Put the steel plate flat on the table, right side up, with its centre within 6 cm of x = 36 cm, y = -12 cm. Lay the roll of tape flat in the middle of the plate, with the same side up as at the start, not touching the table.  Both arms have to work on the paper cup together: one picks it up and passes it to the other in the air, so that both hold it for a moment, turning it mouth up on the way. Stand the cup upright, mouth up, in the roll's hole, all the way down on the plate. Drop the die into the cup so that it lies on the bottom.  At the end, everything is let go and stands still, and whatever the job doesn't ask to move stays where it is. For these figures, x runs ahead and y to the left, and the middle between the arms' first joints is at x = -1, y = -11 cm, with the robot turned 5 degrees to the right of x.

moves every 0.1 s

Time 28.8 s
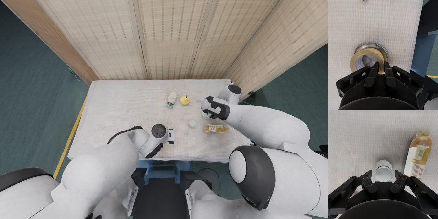C567 R590702332500600500505500400070e566567242 L493708278500600500505500400017e448556224

R499502500500500500460 L500502501500500500523
R499501500500500500460 L500501501500500501515
R500501500500500500460 L500501501500500501506
R500501500500500500460
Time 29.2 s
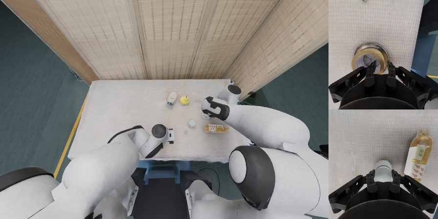C567 R589702332500600501505501400052e566567242 L493708278500600500505500400036e448556224

R500501500500500500460
R500501500500500500460
hold
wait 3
R500491500 L500490500
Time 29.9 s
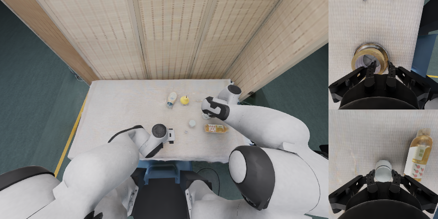C567 R589702332500600501505501400052e566567242 L493708278500600500505500400036e448556224

R500480500 L500480500
R499465499499500502490 L500471500500500496500
R498458497499500504490 L500471499500500492500
R496464497499500511490 L500476500500500485540
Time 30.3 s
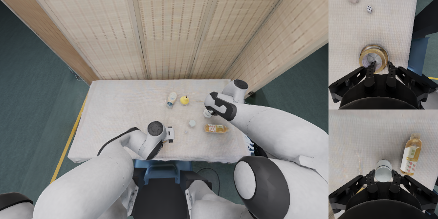C567 R589689331496600500504500400052e566563235 L494697279507600500505500400037e444553213

R492473496499500516490 L502476502501501481540
R489477495499499520490 L505476505501501479540
R486475494500499520490 L506477506501500480539
R480476492500499521490 L508479510501500480530
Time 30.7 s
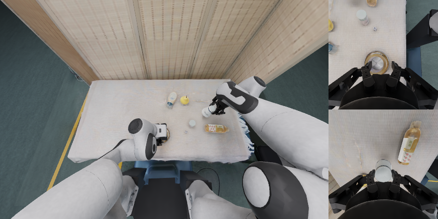C567 R584681329470595499504500400052e568561232 L496688282535594501505500400067e439552205

R479479491499499521490 L508479512501500480522
R477482491499500521490 L509481514501500480514
R477484491500500520490 L509481515501501480506
R476486490500499520490 L510482516501500479500
